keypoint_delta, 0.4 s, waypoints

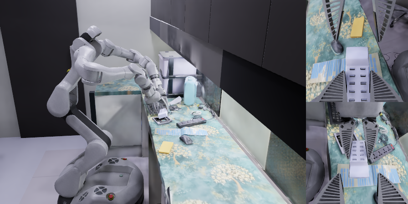R 44 672 1698, 35 81 47, 93 -35 -10, 84. L 70 718 1778, 24 81 -53, -94 33 9, 59. Camera 854, 0 34 94, 100 0 0

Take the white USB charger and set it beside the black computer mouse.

R520544530503500498495505499 L501499499514495499485505501
